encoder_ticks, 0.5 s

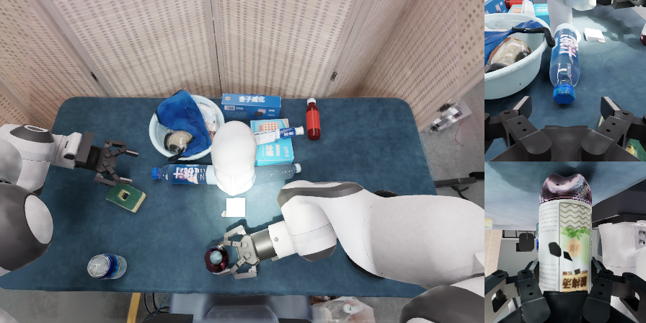R joints -16 23 26 -149 76 112 -33, 274 39 106, -31 92 -24, -95 -32 0, 54. L joints 15 40 16 -103 -56 96 105, 543 342 86, 0 -83 -56, -100 0 0, 85. Camera 237 -16 865, 40 1 -92, 4 -100 1
1871,2311,2348,347,2910,3317,1674,54,2213,2502,2227,873,1407,3139,3248,85

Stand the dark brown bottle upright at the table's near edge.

1868,2318,2350,350,2912,3317,1670,85,2213,2502,2227,873,1407,3139,3248,62
